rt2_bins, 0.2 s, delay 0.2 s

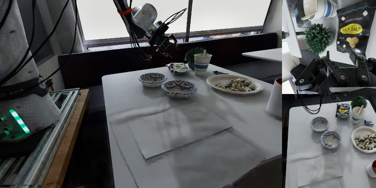R 638 434 108, 72 -13 -69, -68 11 -73, 59. Camera 277 -408 287, 14 88 -46, 98 -18 -6

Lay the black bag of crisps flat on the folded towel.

0 127 125 113 126 114 128 82
